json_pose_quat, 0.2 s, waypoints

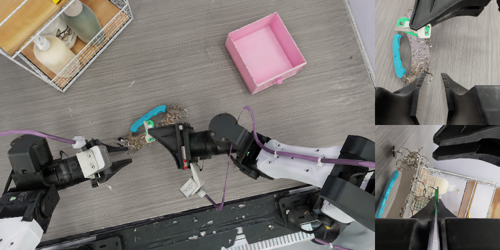R 252 63 126, 12 96 -24, -7 25 97, 4. L 219 139 117, 16 -92 -37, -98 -19 3, 20. Camera 141 5 764, 18 -4 -98, -22 -98 0
{"right": {"position": [0.252, 0.063, 0.126], "rotation": [0.068, 0.009, 0.786, 0.614], "gripper": 0.004}, "left": {"position": [0.219, 0.139, 0.117], "rotation": [0.369, 0.642, -0.520, 0.425], "gripper": 0.020}}

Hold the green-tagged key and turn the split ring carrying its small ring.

{"right": {"position": [0.243, 0.054, 0.129], "rotation": [0.062, 0.006, 0.782, 0.620], "gripper": 0.000}, "left": {"position": [0.220, 0.126, 0.124], "rotation": [0.397, 0.605, -0.541, 0.429]}}
